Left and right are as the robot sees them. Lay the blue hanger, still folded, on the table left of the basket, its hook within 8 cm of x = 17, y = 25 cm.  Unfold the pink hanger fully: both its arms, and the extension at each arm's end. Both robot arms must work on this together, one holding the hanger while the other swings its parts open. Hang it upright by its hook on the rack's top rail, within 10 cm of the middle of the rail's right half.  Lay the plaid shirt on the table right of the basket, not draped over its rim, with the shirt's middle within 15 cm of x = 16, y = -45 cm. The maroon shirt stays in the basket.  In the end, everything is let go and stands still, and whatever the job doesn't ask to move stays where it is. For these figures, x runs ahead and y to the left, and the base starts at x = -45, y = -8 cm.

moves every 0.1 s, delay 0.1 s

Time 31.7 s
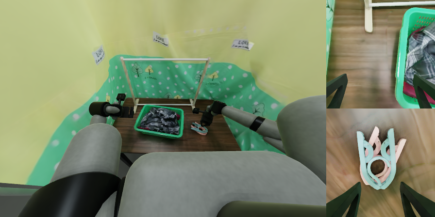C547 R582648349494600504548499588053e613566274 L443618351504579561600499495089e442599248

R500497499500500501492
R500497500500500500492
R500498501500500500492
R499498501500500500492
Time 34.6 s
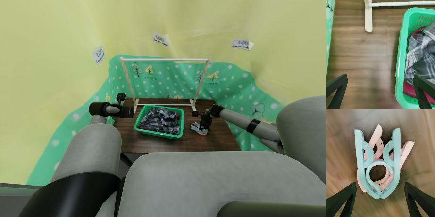C547 R582655349493600503544501590072e611569274 L443618351504579561600499495089e442599248

R498509498500498500513
R497509498
R497506498
R497503498
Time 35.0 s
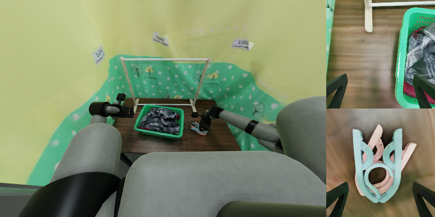C547 R582658349493600503543501590089e611570274 L443618351504579561600499495089e442599248

R498501499
R498501499
R498501499
R498501499
R498501499
R498501499
hold
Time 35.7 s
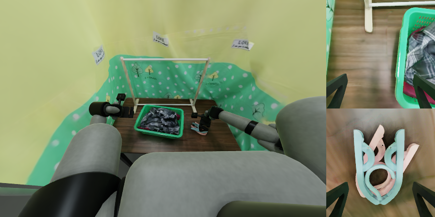C547 R582659348493600503542501591089e611570274 L443618351504579561600499495089e442599248

hold
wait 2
R500504500
R499508500
R499509499
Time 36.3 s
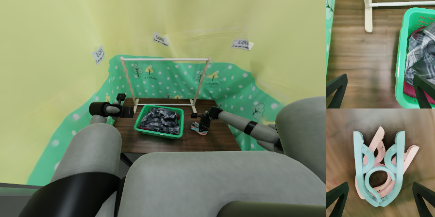C547 R582660349493600503542500591089e610571274 L443618351504579561600499495089e442599248

R500505500
R500504501
R501505501
R500506500
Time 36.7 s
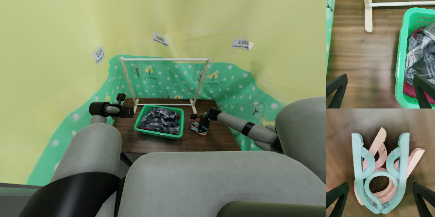C547 R581663348493600503542501591089e609573275 L443618351504579561600499495089e442599249

R500506500
R501504501
R501501501500500500495
R501499501500500500495
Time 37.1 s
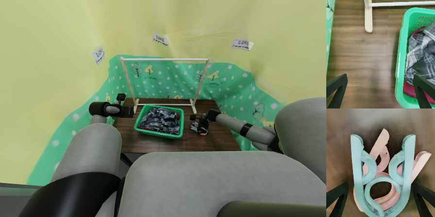C547 R581666348493600502541501591088e608574275 L443618351504579561600499495089e442599249

R501498501500500500492
R502498501500500500492
R502498501500500500492
R501499500500500500492
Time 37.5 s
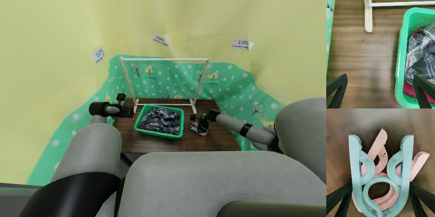C547 R581666348493600502541501591077e608574275 L443618351504579561600499495089e442599249

R501499500500500500492
R501499500500500500492
R501499500500500500495
R501499500500500500495
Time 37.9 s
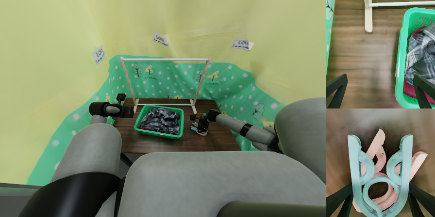C547 R581666348493600503541501591072e608574275 L443618351504579561600499495089e442599249

R501499500500500500506
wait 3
R500497500
R500495500
R499493500
R499491500
R499489500
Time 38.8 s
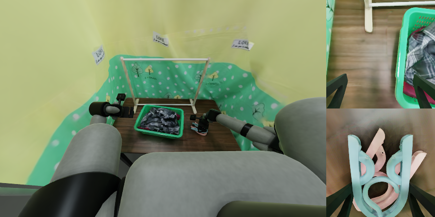C547 R581665348493600503541500591072e608574275 L443618351504579561600499495089e442599248

R499487501
R500489502
R499494501
R499496500
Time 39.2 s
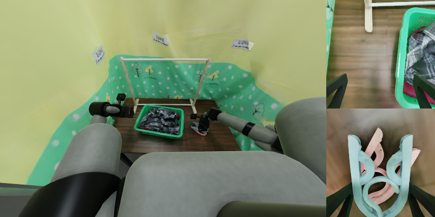C547 R581662349493600503541500591072e609572274 L443618351504579561600499495089e442599248

R498497500
R498497500
R498496500
R498497500
R499497500
hold
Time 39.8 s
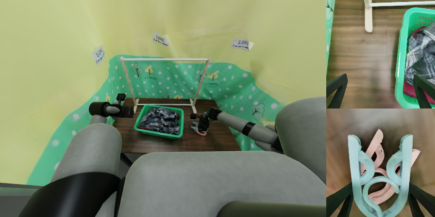C547 R581662349493600503541500591072e610572274 L443618351504579561600499495089e442599248

hold
R500484500500500502500 L510493502503504494500
R499469500499501505500 L521486503505508489500
R502460503500501506500 L526482504506510486500
R506459506501501506500 L525482504505510486500
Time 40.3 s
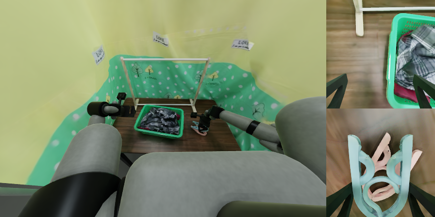C547 R579655347487599501541504591072e612569274 L449615352515576564599490488089e442598248

R505476502 L514489502503506492500
R503478502500501505500 L513490503503505493500e487490496
R499470504499501510500 L518487504504507490500e485488496
R501471506500500509500 L511491502503505493500
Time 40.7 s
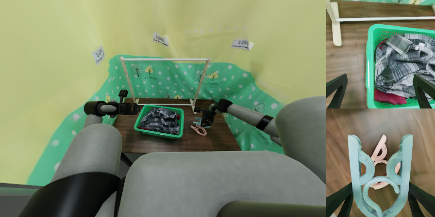C547 R579643348478598501542509590072e616563272 L457610353533568565594476477089e439597247

R504472510500501511500 L514489502504506491500
R499469510498501517500 L522485503505508487500
R501467513498502518500 L525484503505509486500e490491498
R503469511498502517500 L525485503505510486500e490491499
